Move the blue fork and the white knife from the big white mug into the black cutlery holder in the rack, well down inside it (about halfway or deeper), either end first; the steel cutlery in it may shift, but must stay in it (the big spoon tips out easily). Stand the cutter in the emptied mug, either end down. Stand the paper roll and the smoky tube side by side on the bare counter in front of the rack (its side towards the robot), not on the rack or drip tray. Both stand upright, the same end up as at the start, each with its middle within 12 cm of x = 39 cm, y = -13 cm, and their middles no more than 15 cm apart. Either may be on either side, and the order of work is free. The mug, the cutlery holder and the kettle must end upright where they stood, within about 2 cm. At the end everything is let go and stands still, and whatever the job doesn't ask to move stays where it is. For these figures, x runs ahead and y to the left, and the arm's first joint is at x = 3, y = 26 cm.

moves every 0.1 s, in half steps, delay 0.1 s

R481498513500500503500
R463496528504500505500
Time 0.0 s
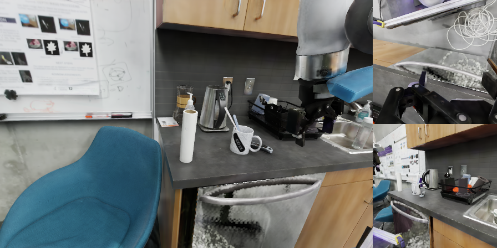C522 R586546350530595505410530468088e656466269

R442492545504502508500
R427488556506504509500
R419486563506504509500
R417486567506504509500
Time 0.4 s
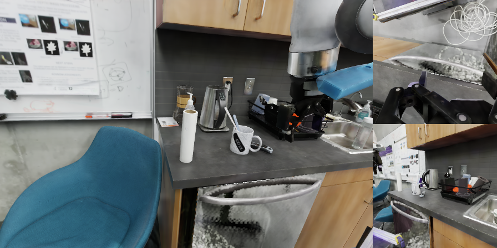C522 R578546355524597508409525468088e652464273

R416486568506504509500
R416486568507504507500
R418486569507504507500
R416486568507504507500
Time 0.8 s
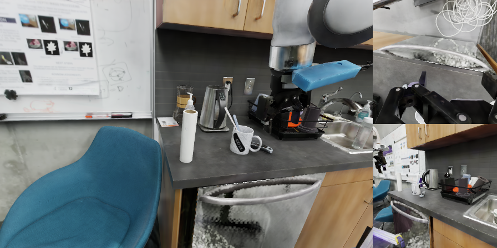C522 R567544364519598510407521469088e646459280

R415486570507504507500
R415486570509504508500
R415486570509504508500
R415486570508504510500
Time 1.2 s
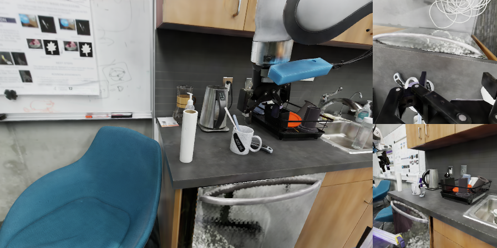C522 R556543372514598513406517471088e639456288

R416484568508504510500
R416484571508506510500
R416484571508506510500
R415486570506504509500
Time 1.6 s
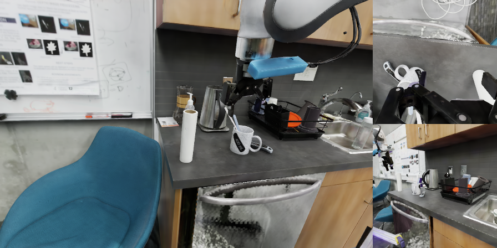C522 R546541381508598516405513473088e633455297

R413486569506504509500
R413486569508504510500
R412486570508504510500
R413486569508504510500
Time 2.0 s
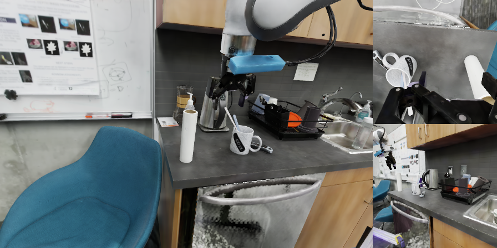C522 R535540389504598519404509474088e628454306

R413486569508504510500
R416486568508504510500
R433488554506504509500
R440490548504504508500
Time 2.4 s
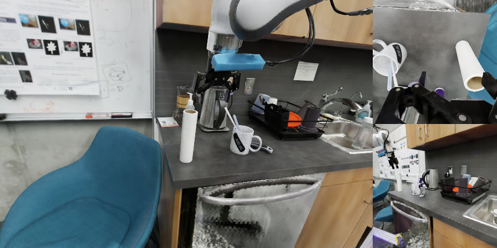C522 R524539397500598521403505475088e623455315

R446488546504504508500
R449488542504502508500
R455488537505502506500
R460490533505502506500
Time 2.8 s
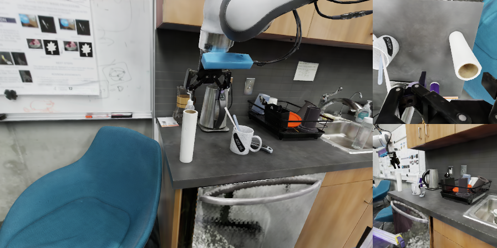C522 R519538401497597522403503476088e620456320

R465490529504502505500
R469490527504502505500
R471490524504502505500
R471490524505502503500
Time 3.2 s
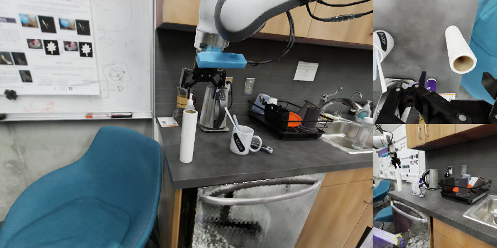C522 R515538404495597523403501476088e618457324

R472490522505502503500
R474490521505502503500
R480492515
R484492513
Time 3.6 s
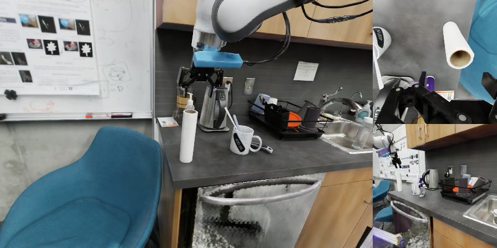C522 R513538406495597524403501476088e617458325

R488494511
R489492509
R489492509
R489492509
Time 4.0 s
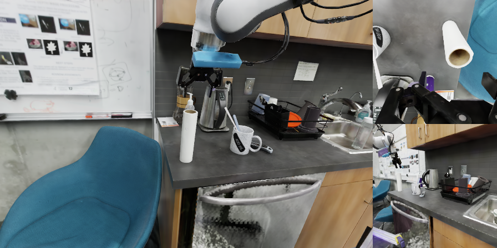C522 R513537406495597524403501476088e617458326

R490494508
R494498505
R496500502
hold
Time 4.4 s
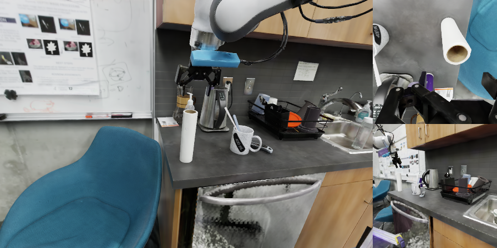C522 R511537407494596526403500477088e617458327

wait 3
R495518497
R490538493
R485562490
R483576486
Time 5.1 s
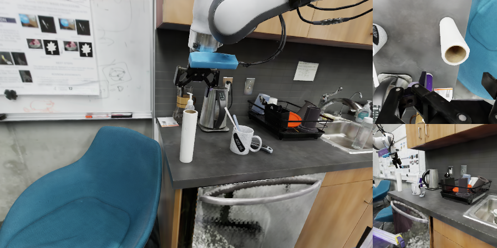C522 R510540407494596526403500477088e616459328

R489564488
R494558488
R500548490
R501544491
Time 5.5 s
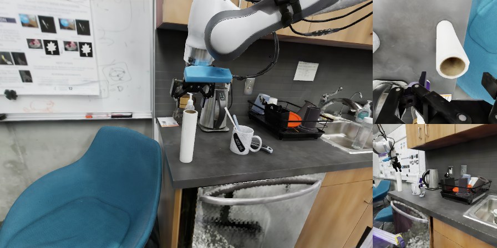C522 R508549406494597525403500477088e614460331

R504540491
R506536492
R506530492
R507526493
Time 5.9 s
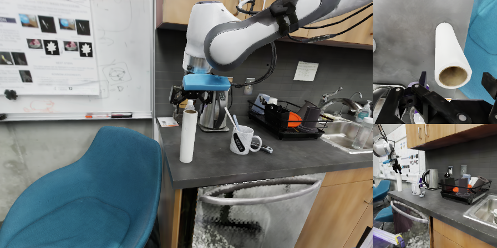C522 R507554406494597525403500477088e613461333

R506524495
R506524495
R508526496
R508520496
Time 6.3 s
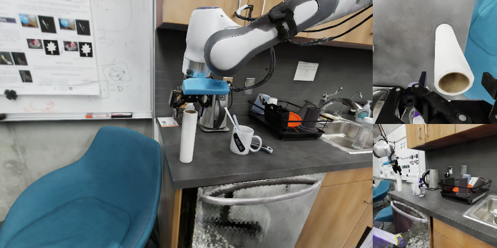C522 R507557406494597525403500477088e613462334

R508514496
R508508496
R508506496
R508506496
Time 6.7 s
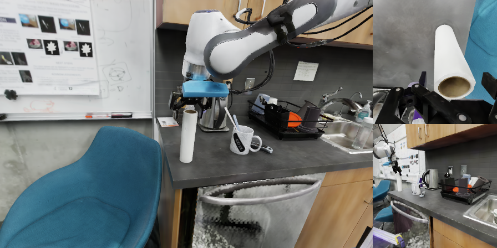C522 R507558406494597525403500477088e612462334

R509504497
R509502497
R508498499
R507494497
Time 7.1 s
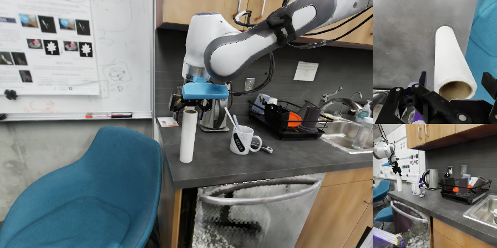C522 R507559405494597525403500477088e612462334

R506494499
R506494499
R504496498
hold
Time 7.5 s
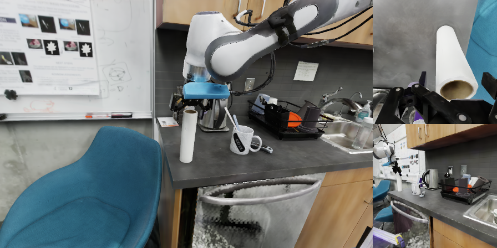C522 R508558405494596526403500477088e612461333

hold
hold
hold
hold
R497500500497500500460
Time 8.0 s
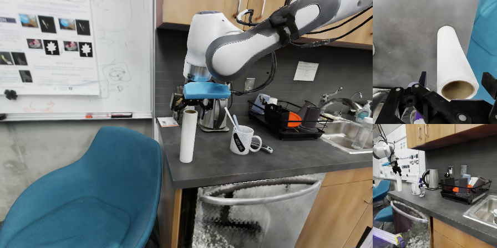C522 R508558405494596526403500477088e613461333

R497500500497500500460
R497500500497500500460
R497500500497500500460
R497500500497500500460
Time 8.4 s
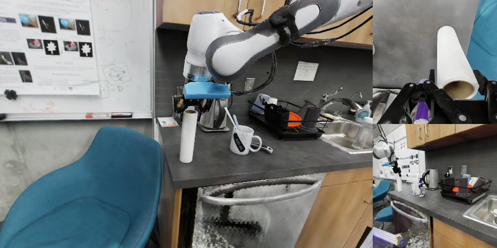C522 R508558405494596526403500477054e613461333

R497500500497500500460
R497502500497500500460
R498502499498500499460
R498502499500500500460
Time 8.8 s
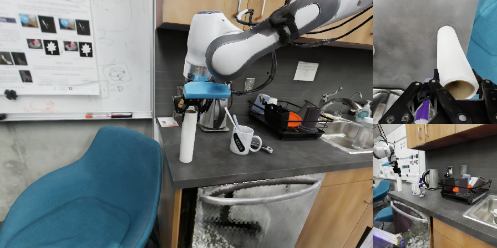C522 R508558405494596526403500477052e613461333

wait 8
R498474499
R500446500
R518420498
R539400496
R571408493
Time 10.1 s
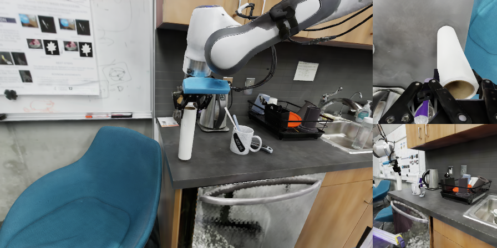C522 R508552405493597525402499478052e614460330

R593422492
R609442491
R620458489
R624464486502502497490
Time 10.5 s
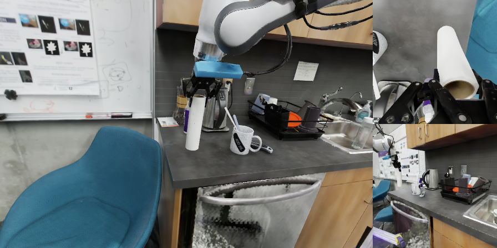C522 R517543405493597524403498478052e620457322

R625464485
R625462485
R624462484
R624464484
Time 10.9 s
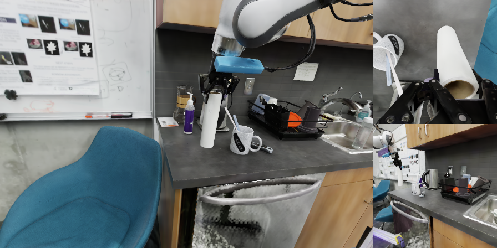C522 R531539405493597524402498479052e626455312

R622466485
R623470488
R622472490
R621476491502500497490
